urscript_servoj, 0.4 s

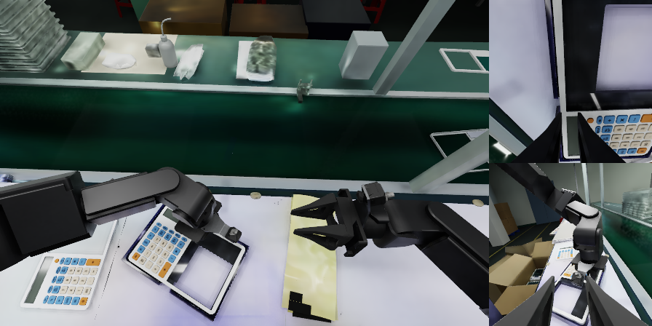R joints 3 40 26 -105 -42 60 3, 323 -76 270, 0 100 0, 98 0 -17, 33. L joints 35 -33 -78 97 28 -52 -70, 362 124 75, -4 1 -100, -88 47 4, 16. Torso joints 0. Base. Camera 220 23 651, 50 -1 -86, 0 -100 1
servoj([0.0506, 0.6970, 0.4612, -1.8327, -0.7264, 1.0489, 0.0555]) # right
rq_move(171) # right
servoj([0.6030, -0.5755, -1.3533, 1.6861, 0.4825, -0.9156, -1.2192]) # left
rq_move(214) # left
set_torso([0.000])
set_base([0.000, 0.000, 0.0000])

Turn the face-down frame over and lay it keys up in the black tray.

rq_move(169) # right
servoj([0.6708, -0.6153, -1.3398, 1.8229, 0.6572, -0.8815, -1.3608]) # left
rq_move(213) # left
set_base([0.000, 0.000, 0.0003])
